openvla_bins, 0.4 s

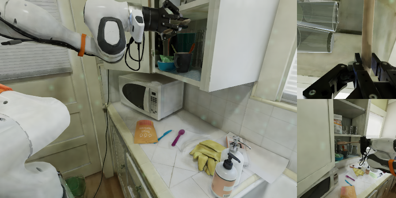R 135 -285 545, 96 -4 26, 4 -96 -28, 18. Camera 530, -2 -93 -38

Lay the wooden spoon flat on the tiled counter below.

121 137 121 125 120 135 1
